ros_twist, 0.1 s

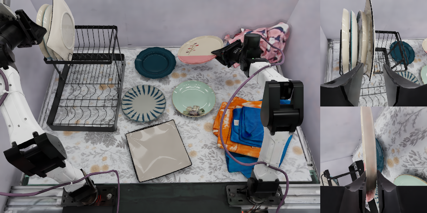R 566 -204 163, 79 40 -47, -31 -39 -87, 13. L 421 415 440, 96 -19 -23, -14 -97 21, 33. Camera -185 18 964, 52 2 -86, 0 -100 -2

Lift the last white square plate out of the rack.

right_twist: {linear: {x: 0.007, y: -0.008, z: -0.027}, angular: {x: 0.00, y: 0.00, z: 0.00}}
right_gripper: {position: 0.000}
left_twist: {linear: {x: 0.031, y: 0.014, z: -0.005}, angular: {x: 0.00, y: 0.00, z: 0.00}}
left_gripper: {position: 0.033}
